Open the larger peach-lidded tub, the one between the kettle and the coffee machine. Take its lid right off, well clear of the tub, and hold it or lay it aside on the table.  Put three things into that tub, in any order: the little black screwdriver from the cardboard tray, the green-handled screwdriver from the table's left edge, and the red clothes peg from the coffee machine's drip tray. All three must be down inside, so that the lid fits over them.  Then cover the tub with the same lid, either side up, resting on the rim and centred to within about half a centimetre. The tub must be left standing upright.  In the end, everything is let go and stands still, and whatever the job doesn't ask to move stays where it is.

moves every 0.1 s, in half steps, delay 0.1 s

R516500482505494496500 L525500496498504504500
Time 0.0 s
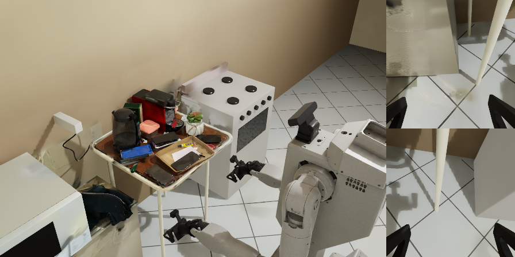C535 R557895705443562554559485579089e674866607 L468896591434561543562514577089e593867504 E500533

R535502467509488493500 L549504488493508508500
R560508443515478486500 L580506489488516514500
R581514435518474481500 L598518482485520517500
R579514436521472478500 L589518494483524521500
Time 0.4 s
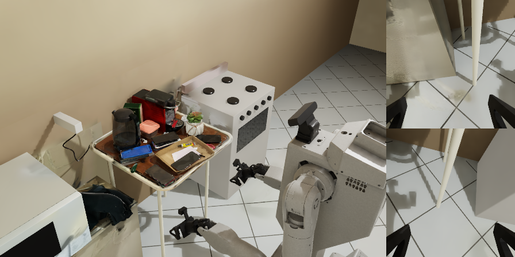C535 R564895693439561551547476585090e687864606 L482894593433556548569523569089e598866496 E500533

R567512440522472480500 L573512509483526524500
R551510445522470480500 L552508525482526526500
R541504455522470480500 L535498531484524528500
R534504466522470480500 L529500533484526525500
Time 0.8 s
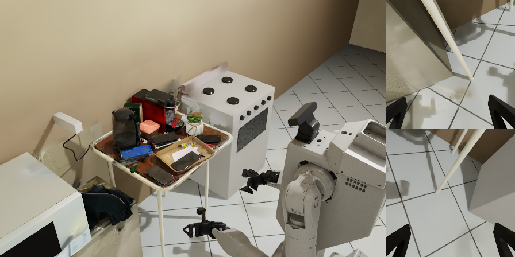C535 R574897682437561547528461588090e706859609 L496897598434552554575539554089e601864485 E500533

R529504469524470482500 L525500536484526525500
R526504472524468482500 L523500536484526528500
R523502474521470481500 L523502536484526528500
R523504477522470480500e536462556 L523502536484526525500
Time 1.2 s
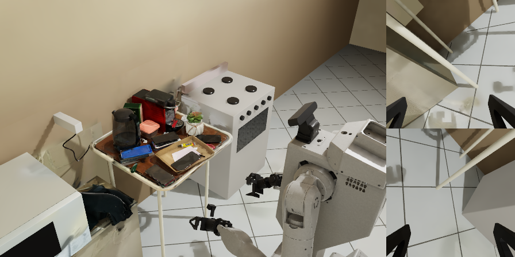C535 R578898673434562542504447584090e717852619 L504896608437545563575557534089e594862481 E500533

R518500481524470482500 L519500534484524525500
R517502479522470483500 L517498538485524527500
R517502479522470483500 L521500540485526527500
R516500485525470483500 L522502538485526527500
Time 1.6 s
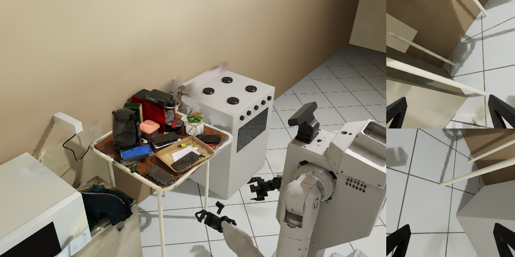C535 R581899666433565537479437575090e723845629 L511896617441541570567572514089e585861479 E500533

R515498486525468483500 L518500536485526527500
R513496487525470483500 L517502538485526527500
R513496490525470483500 L516500541485526527500
R510496490523470484500 L516498541485526527500
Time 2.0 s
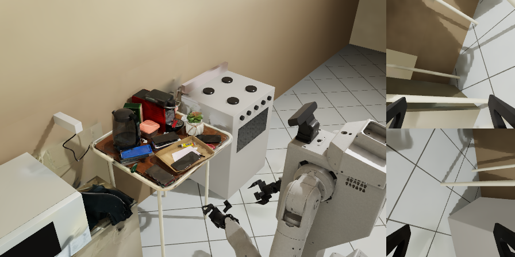C535 R585901658434568531454430555090e726836642 L520897627450538578552585492089e575859481 E500533

R509494493523470484500 L518496542485524527500
R509494493525470483500 L519498544485524527500
R508494491525470483500 L520498545485526527500
R508494491525470486500e494476538 L519498544487524525500
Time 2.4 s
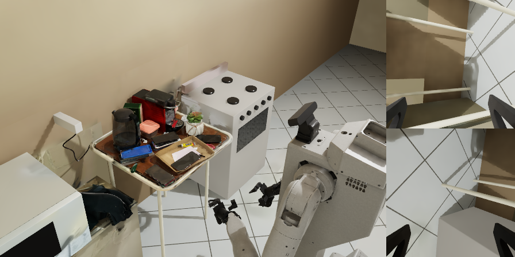C535 R587901653436572527438431536090e726831651 L527897636458538582536590476089e567858485 E500533

R507492492525472486500e493478533 L514496540488520524500
R509496488523472484500 L505498526492514516500
R507498487522470486500 L499498516497508510500
R504494492523470487500 L495500506498504507500
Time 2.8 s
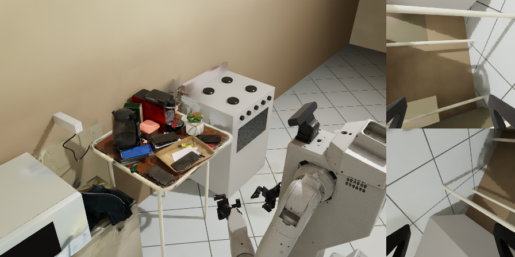C535 R590902647438575523425435511090e724828657 L532896643465539585519592466089e561857490 E500533

R507494492523472484500 L497504502
R505494491525472486500 L498504501497502502500
R505494486523470487500 L493502501
R507496487522470486500 L492500499
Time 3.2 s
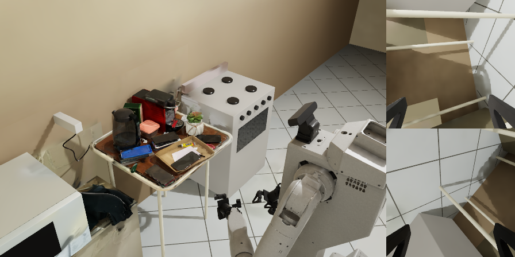C535 R592903642442578522419444485090e722825661 L533897644466539585516592464089e560857491 E500533

R507496489523470484500 L493500498
R506496488525472486500 L494502495
R505496484523472487500 L494504495
R507498479522470486500 L494504495
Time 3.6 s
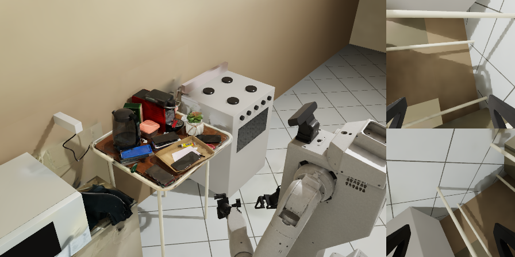C535 R595903637447582521419458460090e720825663 L532897644466539585516592464089e559857491 E500533

R507498479522470486500 L495502496
R505496481522472486500 L496502498
R504496476520472487500
R505498474520470487500
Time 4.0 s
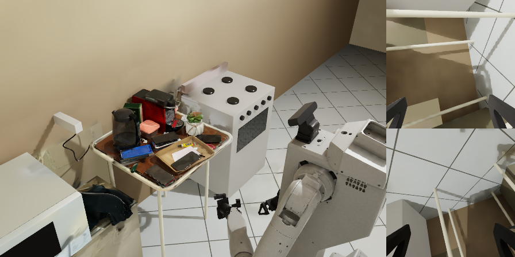C535 R598904631452585522426475438090e718826664 L532897644466539585516592464089e559857491 E500533

R508498471522470486500
R506500472520474487500
R505498474518476491500
R502498483514482495500
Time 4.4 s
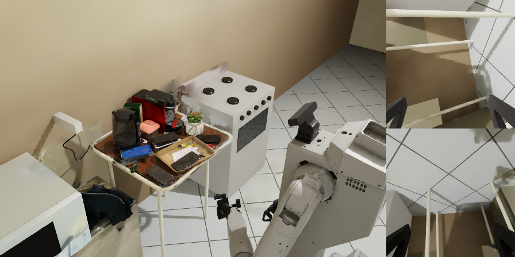C535 R601905624457587524439491421090e715828663 L532897644466540585516592464089e559857491 E500533

R499498493509490495500
R498498501506494498500
R495496504506496501500
R496496505
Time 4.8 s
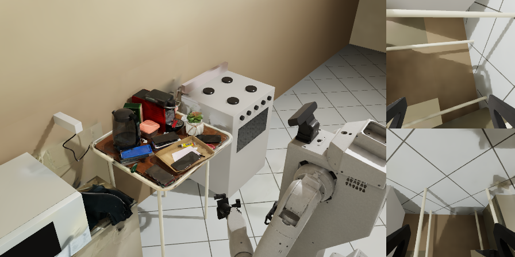C535 R602905620458587525445497416090e714830663 L532897644466540585516592464089e559857491 E500533

R496498505504498499500
R496498505
R496498508
R496498508
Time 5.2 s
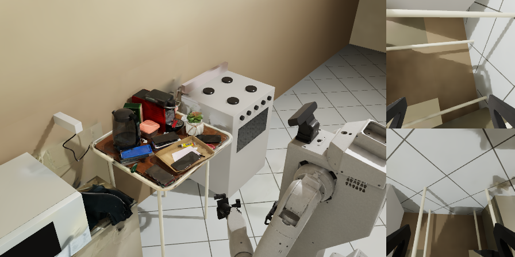C535 R602905620458587525447499415090e714830662 L532897644466540585516592464089e559857491 E500533

R497498510
R495498509
R496498508
R499498506
hold
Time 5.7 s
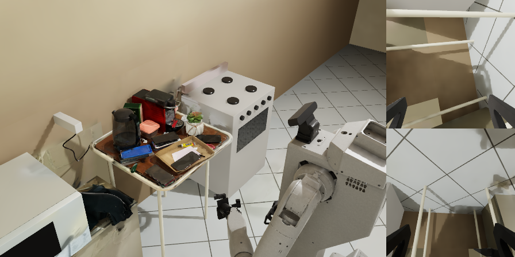C535 R602904621458587525447499415090e713830663 L532897644466540585516592464089e559856491 E500533

hold
R498486501e500484500 L500486500e500486500
R500472500e500472500 L500472500e500472500
R500460500e501458502 L500458500e500460500
R500454500e501454502 L500454500e500456500
R500454500e501454502 L500454500e500454500
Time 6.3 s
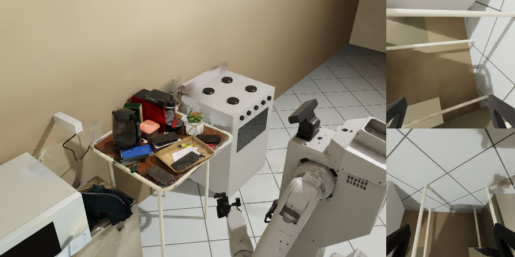C535 R602900621458587526447499415090e713826663 L532893644466540585516592464089e559852491 E500533

R500454500e503452500 L500452500e500454500
R500454500e503452500 L501452502e500454500
R500454500e503452500 L501452502e500454500
R502454499e503454500 L500452500e500454500
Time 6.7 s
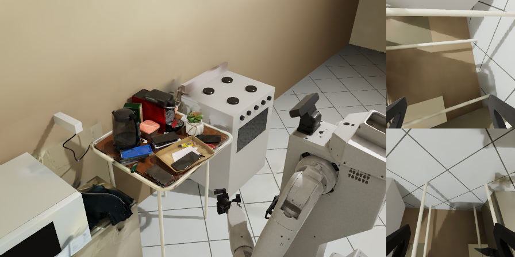C535 R601894621458587526447499415090e713819663 L531887644466540585516592464089e559846491 E500533

R500454497e501454502 L502454499e499454498
R500454497e501454502 L500454500e500454500
R500454500e501452502 L501454502e500454500
R500454500e503452500 L503454500e500454500
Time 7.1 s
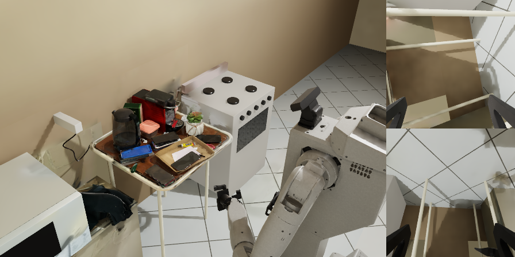C535 R601887621458587526447499415090e713812663 L531880644465540585516592464089e559839491 E500533

R500454500e503452500 L503452500e500454500
R502454499e503454500 L501452502e500454500
R502454499e503452500 L500454500e500454500
R502454499e501454502 L503454500e500454500
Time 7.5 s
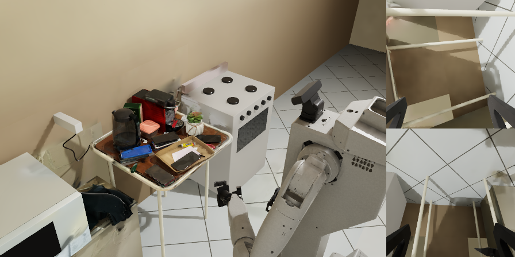C535 R601880621458587526447499415090e713805663 L531873644465540585516592464089e559832491 E500533

R502454499e501454502 L503454500e500454500
R502454499e501454502 L501452502e500454500
R500454497e502454499 L500454500e500454500
R499454498e502454499 L502454499e500454500
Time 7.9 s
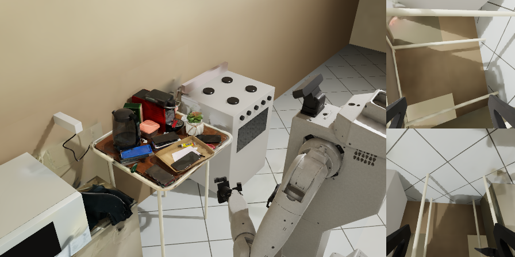C535 R601873621458587526447499415090e713798663 L531866644465540585516592464089e559825491 E500533

R500454500e500454500 L502454499e499454498
R502454499e501452502 L501452502e500454500
R502456499e501454502 L501454502e500454500
R500454500e502454499 L503454500e500454500
